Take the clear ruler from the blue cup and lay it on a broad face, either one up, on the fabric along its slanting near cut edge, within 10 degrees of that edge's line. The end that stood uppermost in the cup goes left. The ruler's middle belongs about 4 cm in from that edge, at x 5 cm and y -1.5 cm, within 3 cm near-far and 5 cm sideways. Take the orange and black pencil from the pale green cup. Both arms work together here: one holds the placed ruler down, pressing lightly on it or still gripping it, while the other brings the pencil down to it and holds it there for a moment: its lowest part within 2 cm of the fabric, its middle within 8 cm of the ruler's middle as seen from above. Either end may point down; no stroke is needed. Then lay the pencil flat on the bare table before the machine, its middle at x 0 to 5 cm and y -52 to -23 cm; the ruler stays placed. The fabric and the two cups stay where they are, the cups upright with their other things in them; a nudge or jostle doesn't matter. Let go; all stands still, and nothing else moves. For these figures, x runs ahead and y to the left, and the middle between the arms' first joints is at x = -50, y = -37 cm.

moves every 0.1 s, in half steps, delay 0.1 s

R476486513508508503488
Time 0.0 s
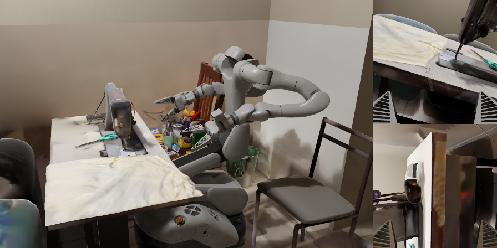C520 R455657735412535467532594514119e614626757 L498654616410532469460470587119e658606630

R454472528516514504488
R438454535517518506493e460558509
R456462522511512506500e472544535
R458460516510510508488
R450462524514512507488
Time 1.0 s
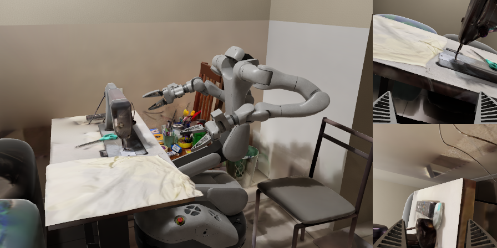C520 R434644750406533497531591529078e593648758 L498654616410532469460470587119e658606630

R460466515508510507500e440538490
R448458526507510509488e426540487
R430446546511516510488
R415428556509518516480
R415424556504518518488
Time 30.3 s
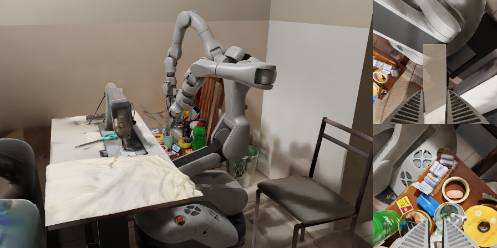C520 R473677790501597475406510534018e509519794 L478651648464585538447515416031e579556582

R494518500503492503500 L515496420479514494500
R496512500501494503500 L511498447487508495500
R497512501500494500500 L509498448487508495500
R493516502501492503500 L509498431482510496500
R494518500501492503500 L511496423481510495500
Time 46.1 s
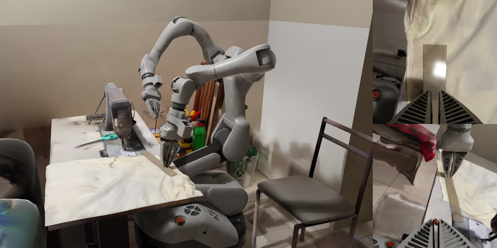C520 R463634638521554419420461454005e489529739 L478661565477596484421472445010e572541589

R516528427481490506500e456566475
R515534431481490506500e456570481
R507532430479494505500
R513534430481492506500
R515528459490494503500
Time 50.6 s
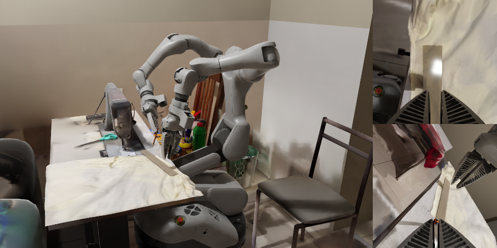C520 R464645622523544413463421451005e482547726 L480650566475596484421470446017e579538590

R466480562509494529500 L509446486495498509510
R471482549504496523500 L505452487495498509506
R471486549506492524500 L502448488496498511511
R467492560509490529500 L507442486494498511510
R471490543504494523500e509470529 L502450488495498509506e531482514
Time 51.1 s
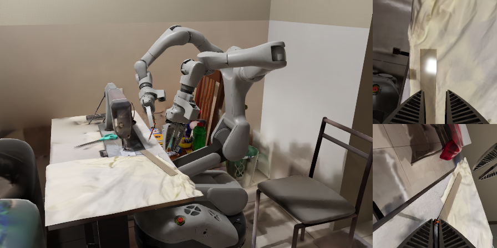C520 R457643638518555419487419442005e486536732 L483639565469593482424465446034e588537591

R471492543504492523500e506472534 L497470490496500505500e512480513
R465496555506488530500 L496486492
R474494535502492522500 L496492492
R474496535502492522500 L496496492
R471504549504488529500e510474529 L496496492
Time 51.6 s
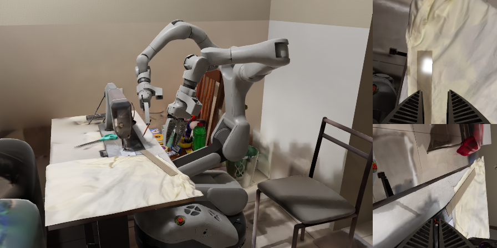C520 R451643648513561422508421439005e489530738 L483636564468593481424463446035e591535592

R467502554505486538500e516468538 L498496495
R469498548503486537500 L499498497
R475496544501486537500
R480498544501488539500
R487502540501488539500e522470532
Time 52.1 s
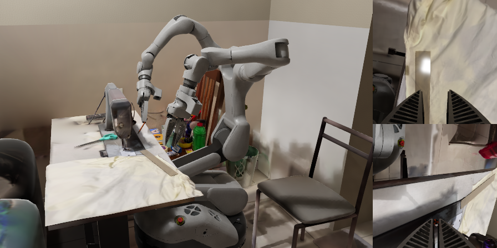C520 R445645661502566425540431440005e493524743 L482636564468593480424462446035e591535592

R492502538501486539500e517476540
R493498525497488537500
R496504522497488537500
R499514521497486537500
R503518516498484535500e486508520
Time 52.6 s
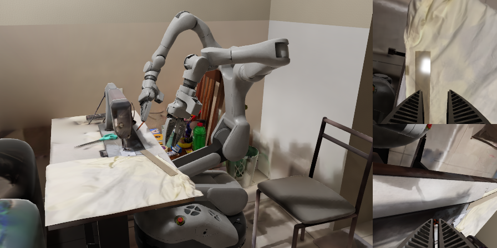C520 R443646667489563423568449448005e495521747 L482636564468593480425462446035e591535592

R510526508496482535500e473520520
R508524501494484534500
R510532502495484530500
R511532500497486525500
R509530499499488519500e467534496
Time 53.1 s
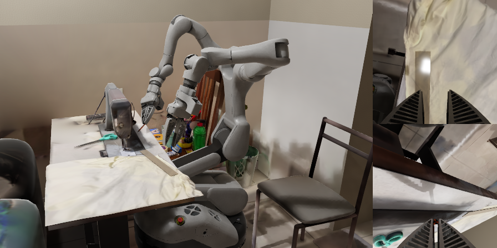C520 R445652667484556418587469462005e489526747 L482636564468593480425462446035e591535592

R508524501499490515500e474530501
R502516501498494512500
R504516501498496510500
R506518502501496509500
R506516502501496509500
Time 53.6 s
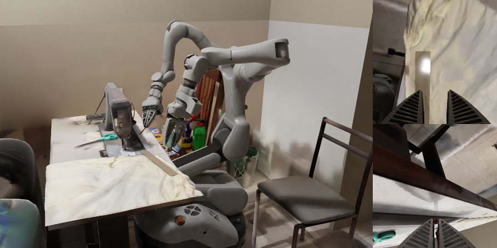C520 R446655667484553417593479469005e484532745 L482636564468592480424462447035e591535592

R504516500499494508500e485520499
R504514501499494508500e483520505
R497508503
R497504503
R497502503
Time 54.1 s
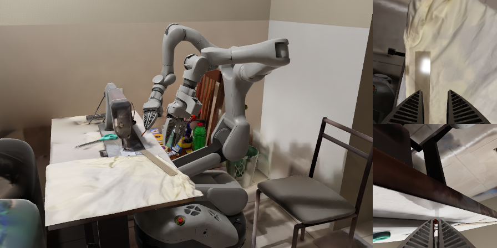C520 R447657666484551416595483472005e481536744 L482636564468592480424462447035e591535592

R497500503
R497500503
hold
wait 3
R500500500500500500516
R500500500500500500516
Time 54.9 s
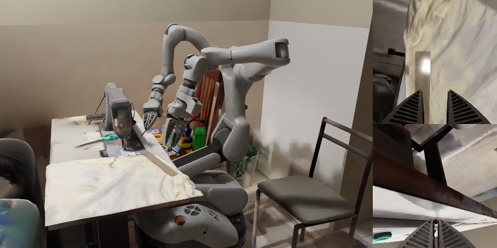C520 R447658667484551416595484472009e481536744 L482636564468592480424462447035e591535592

R500500500500500500511
hold
hold
hold
hold
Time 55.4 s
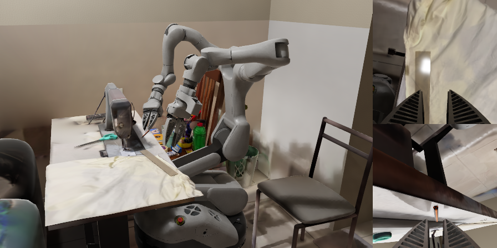C520 R447658667484551416595484472019e482535745 L482636564468592480424462447035e591535592

R500498500
R500496500
R503478514
R507462528
R515432529500500500509
R523410524500500500509
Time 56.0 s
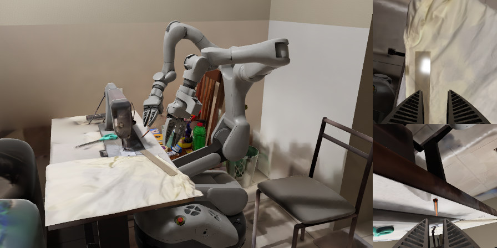C520 R448651671484552416595484472023e487529748 L482636564468592480424462447035e591535592

R527396519500500500513e587410547
R526390516500500500509e598412551
R512428509497502501506
R502468501
R500496500
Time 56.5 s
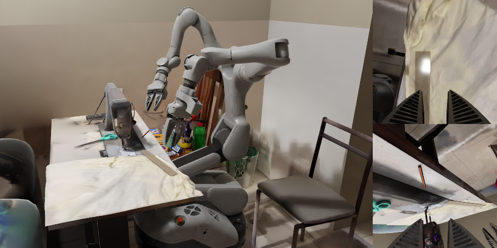C520 R453633674484552416594483471035e501514755 L482636564468592480424462447035e591535592

hold
hold
hold
hold
hold
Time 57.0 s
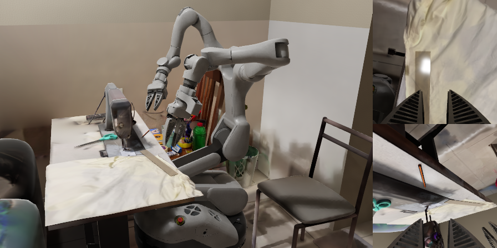C520 R453633674484551416594483471035e501514755 L482636564468592480424462447035e591535592

hold
hold
hold
hold
hold
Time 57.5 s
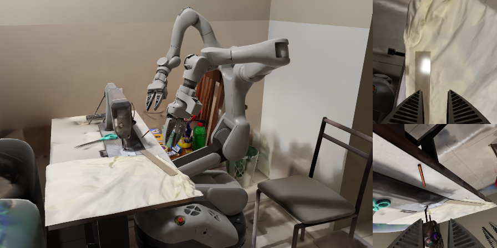C520 R453633674484551416594483472035e501514755 L482636564468592480424462447035e591535592

hold
hold
hold
hold
hold
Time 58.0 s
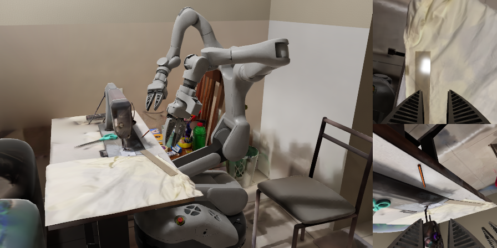C520 R453633674484551416594483472035e501514755 L482636564468592480424462447035e591535592

done
